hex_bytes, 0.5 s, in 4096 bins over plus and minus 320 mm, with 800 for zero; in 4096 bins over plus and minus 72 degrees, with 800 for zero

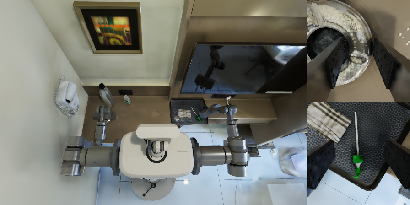R 466 1378 619, -22 90 37, 86 0 51, 60. L -376 1435 569, 0 98 18, 100 0 1, 33. Camera 1461, 2 89 45, 100 -2 0

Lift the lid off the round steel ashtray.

8008008008008008005B58078067BB7FE803801BC3
